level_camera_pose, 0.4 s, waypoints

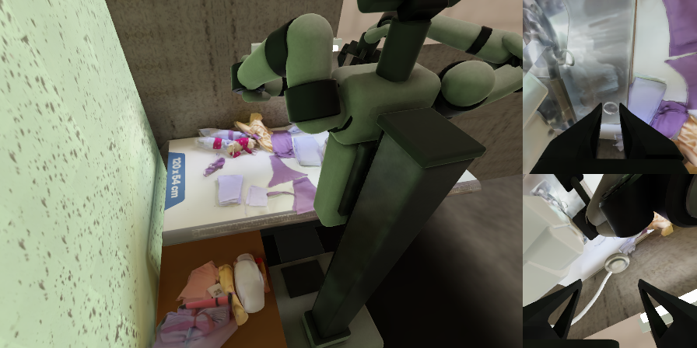R 312 388 874, -10 96 26, -88 -21 42, 89. L 292 625 814, 11 99 1, -99 11 -13, 27. Camera 741, 0 70 71, 100 0 0
R578597469490596526412479542089 L573656453511599501401511487027

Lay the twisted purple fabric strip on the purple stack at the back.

L572654453511599501401511488036
